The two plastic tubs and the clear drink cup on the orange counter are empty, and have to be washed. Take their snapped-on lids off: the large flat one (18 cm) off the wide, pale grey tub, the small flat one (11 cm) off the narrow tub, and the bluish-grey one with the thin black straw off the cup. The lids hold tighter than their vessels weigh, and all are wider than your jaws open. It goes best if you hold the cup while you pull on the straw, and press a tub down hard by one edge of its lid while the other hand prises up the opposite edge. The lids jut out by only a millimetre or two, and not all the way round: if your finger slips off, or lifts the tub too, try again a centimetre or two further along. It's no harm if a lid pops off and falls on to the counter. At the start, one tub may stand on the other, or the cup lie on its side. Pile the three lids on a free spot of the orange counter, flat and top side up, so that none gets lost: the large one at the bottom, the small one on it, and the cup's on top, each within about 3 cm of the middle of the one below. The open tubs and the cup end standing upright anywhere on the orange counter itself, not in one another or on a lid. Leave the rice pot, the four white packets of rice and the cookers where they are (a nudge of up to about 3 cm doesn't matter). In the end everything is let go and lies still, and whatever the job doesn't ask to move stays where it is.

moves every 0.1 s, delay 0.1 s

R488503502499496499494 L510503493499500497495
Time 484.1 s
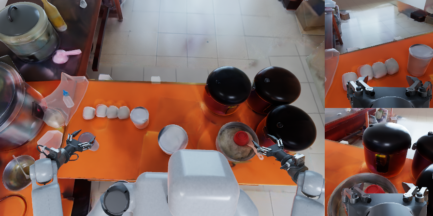C566 R625760321471558576593499537089e617726178 L402760329534557575591500459089e400729188

R477505503499491498494 L520506485498500494495
R458509506498484497485e520474511 L536510473496500489486e521480477
R447513508497480496488e528469519 L547513466494499485489e528470471
R440516507496478495482 L549517465492499485483
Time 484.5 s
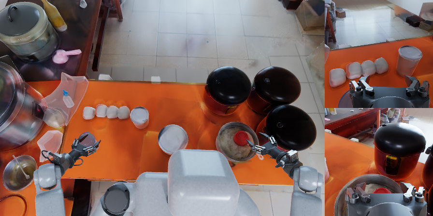C566 R612762324460560569585496553074e623722183 L414763319541555572590485460077e406725182

R440515507496478495488 L550516468493500484489
R440514508496478496482 L550516473493500482485e519473486
R440514508497478496487e536483549 L550517478493500480490e508467492
R439514507497478496482e535483556 L549520484491500478487
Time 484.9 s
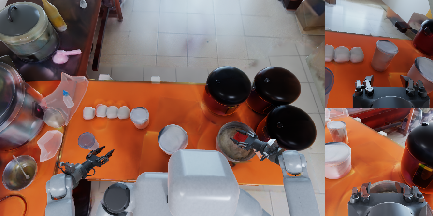C566 R589768328446566552566494575053e636716198 L434769308555550567583458463059e413717176

R439514506496477496488 L548520490490499476491
R440514507497477495482 L548520497490499475489e473492516
R441513508497477495487 L548521502490499474493e462493524
R440513507497477496482 L546525501488500473490
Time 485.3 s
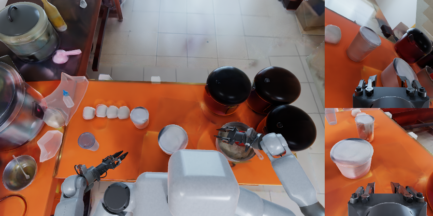C566 R566773332438572531539495592032e648712224 L454777306570537561562426473046e406715181

R440514507497478496487 L545523503489499472492
R440515507497478495482 L545522504490499473489e464524536
R440514507497477495488 L546523504490499473492e465528541
R443514506497478496488 L546525503489500473490
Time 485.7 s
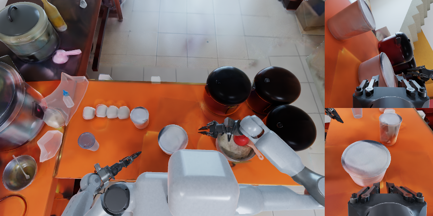C566 R544779336436577508510497599011e650711257 L473785307580515558527405488034e394725194

R448516506497480496493 L545524504489499474493
R466520503498488497492 L537517507493500482494
R481522501499494499500 L529509510496500490500
R494519499 L518504511498500496500
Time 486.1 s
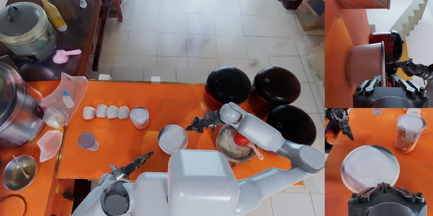C566 R530786338439579495491500600000e645711280 L489792310582501558501400500026e391740204

R499515499 L512501508e499511509
R500508499 L505501504e497504507
R500504499 L502501501
hold
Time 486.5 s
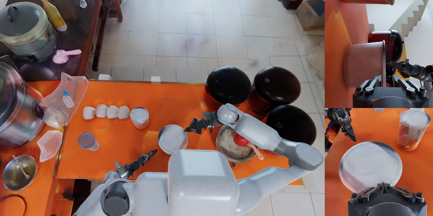C566 R530789338439579494491500600000e644712282 L492792312582500558500400500026e392745206

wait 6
R499502501
R498505501
R498507500
R499508500
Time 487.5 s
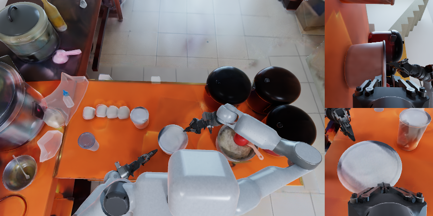C566 R529791338439579494491500600000e644713283 L492792312582500558500400500026e392745206

R500508500
R500507500
R500506500
R500507499
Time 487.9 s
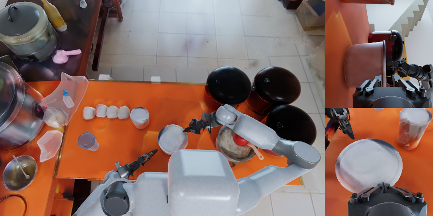C566 R528793339438578494490500600000e643713283 L492792312582500558500400500026e392745206

R501509499
R502510498
R503509498
R504510498
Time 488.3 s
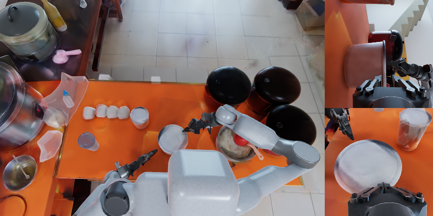C566 R528793339438578495490499600000e643714284 L492792312582500558500400500026e392745206

R504511498
R504511498
R504512497
R504512497
